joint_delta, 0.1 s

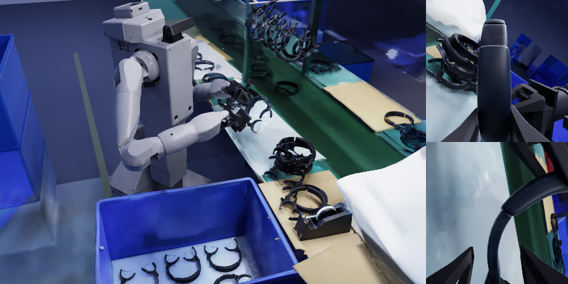R joints -50 -44 66 116 5 4 39, 475 91 155, 9 88 -47, 47 38 80, 46. L joints -21 21 4 -140 64 32 -2, 448 163 212, 84 -54 0, -44 -69 57, 29. Camera 1239 -1330 1128, -47 68 -56, 83 56 0

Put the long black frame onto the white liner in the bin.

R500500500500500499501501 L497500501499501500501471
